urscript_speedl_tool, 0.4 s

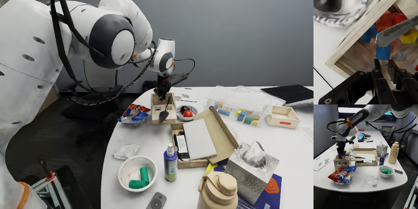R 13 467 805, -8 99 13, -72 3 -69, 19. Camera 602, -2 54 84, 100 5 0

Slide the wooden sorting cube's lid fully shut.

speedl(in_tool([0.062, 0.053, -0.069, 0.07, 0.14, 0.70]), a=5)
rq_move(235)
